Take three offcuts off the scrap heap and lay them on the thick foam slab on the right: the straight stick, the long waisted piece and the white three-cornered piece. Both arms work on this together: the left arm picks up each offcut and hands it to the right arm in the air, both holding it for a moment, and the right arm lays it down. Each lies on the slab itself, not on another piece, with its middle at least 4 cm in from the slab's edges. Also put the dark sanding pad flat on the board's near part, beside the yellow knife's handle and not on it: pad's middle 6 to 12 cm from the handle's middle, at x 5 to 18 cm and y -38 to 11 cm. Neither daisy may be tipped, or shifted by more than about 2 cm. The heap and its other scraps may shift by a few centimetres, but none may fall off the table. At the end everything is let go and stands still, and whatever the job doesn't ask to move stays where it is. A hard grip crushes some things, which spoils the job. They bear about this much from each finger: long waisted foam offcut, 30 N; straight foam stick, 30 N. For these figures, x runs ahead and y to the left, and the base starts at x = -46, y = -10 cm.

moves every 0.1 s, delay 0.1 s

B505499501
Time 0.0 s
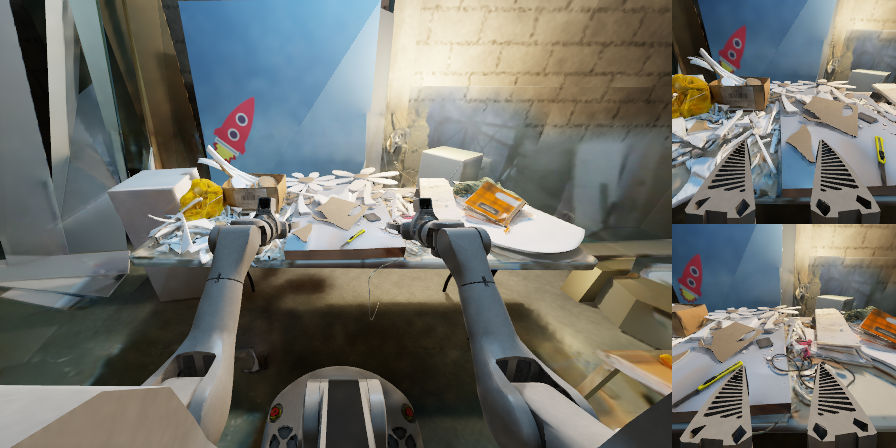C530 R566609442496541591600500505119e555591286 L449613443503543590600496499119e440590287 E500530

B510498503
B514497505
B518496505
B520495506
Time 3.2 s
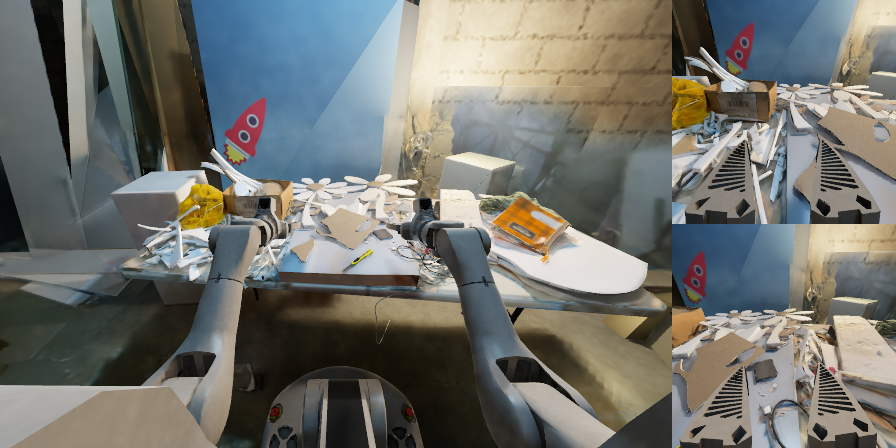C531 R564613439496541591600500505119e554594283 L448616440503543590600496499119e439593284 E500530

B521493506
B521493507
B521493507
B521493506
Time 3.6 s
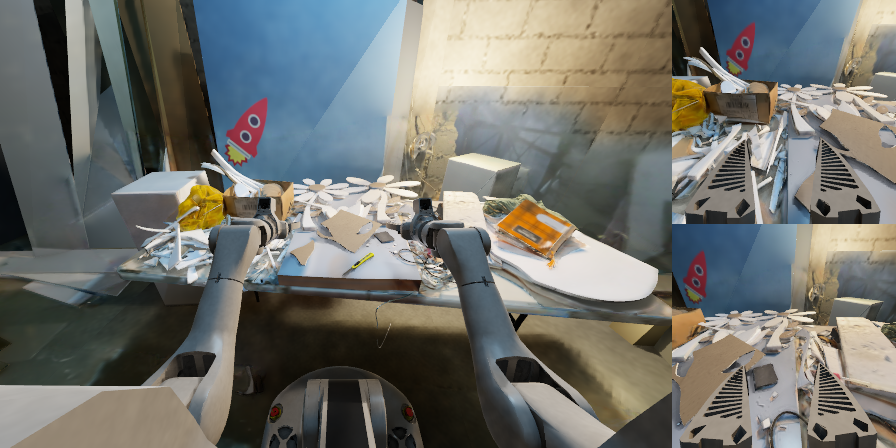C530 R562613440496541591600500505119e551594284 L446616442503543590600496499119e436593286 E500530

B521494506
B521494506
B521494506
B521494506
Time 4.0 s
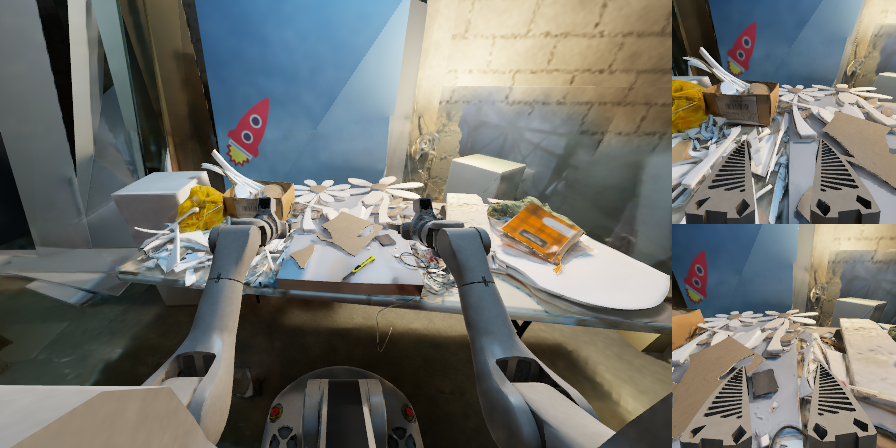C530 R566611440495541591600500505119e556592284 L450614441502543590600496499119e441591285 E500530

B521493506
B521493506
B521493506
B522493506
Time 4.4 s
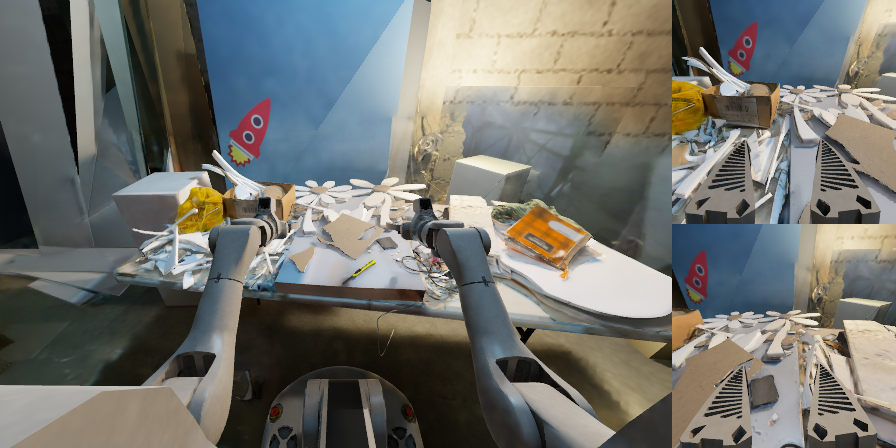C531 R561611442497541591600500504119e548592286 L444614444504543590600496498119e433592288 E500530

B521494506
B521494506
B521494506
B521494506
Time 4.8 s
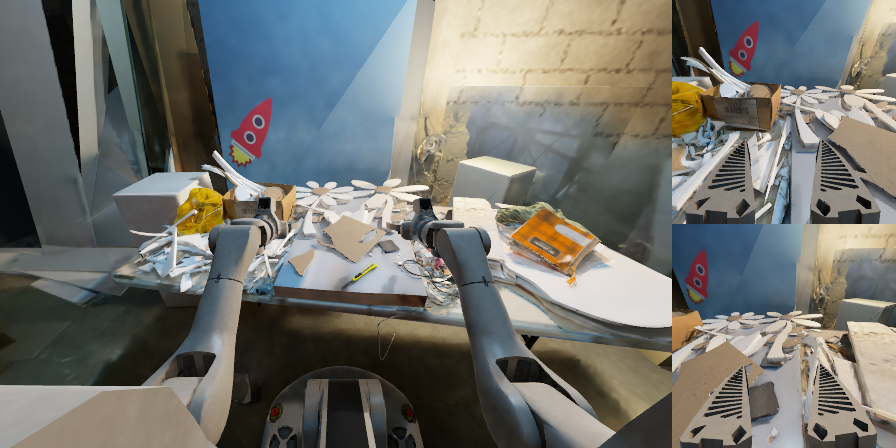C531 R567614441495541591600500506119e558596285 L450618440501543590600496500119e443595284 E500530

B521493506
B521493506
B521493507
B521493507
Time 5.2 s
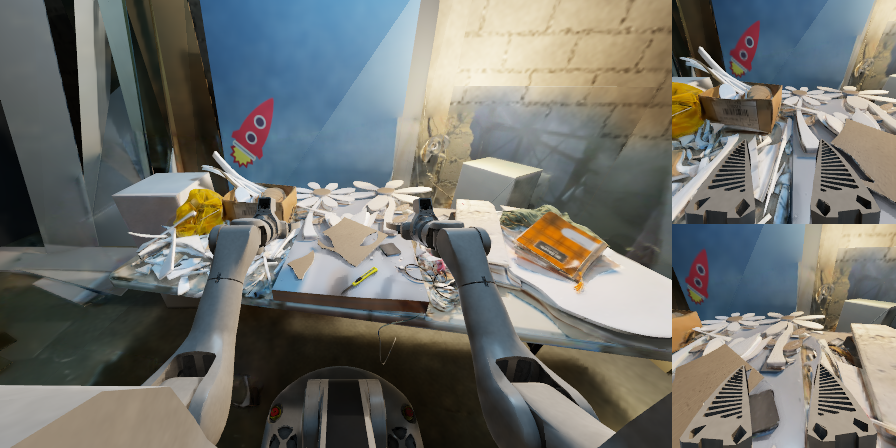C531 R561613442494541591600500507119e553594286 L444616441501543590600496501119e438593285 E500530

B521493506
B521494506
B521494506
B521494506
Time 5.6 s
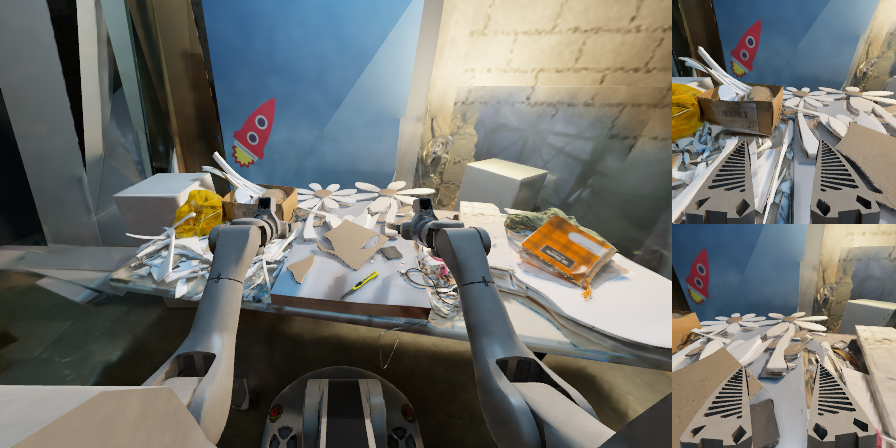C530 R565609442495541591600500505119e555591286 L449613442502543590600496500119e440590286 E500530

B521493506
B521493506
B516494505
B512496503
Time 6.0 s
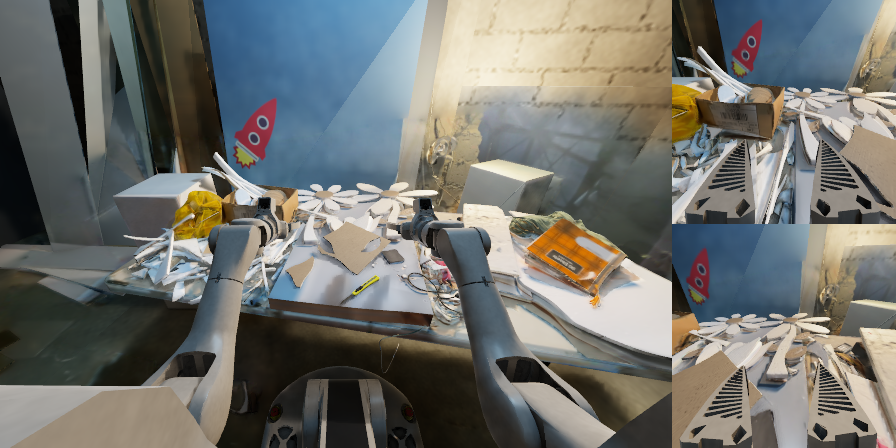C531 R566611439496541591600500505119e554592283 L449614440503543590600496499119e439591284 E500530

B507497501
hold
hold
hold
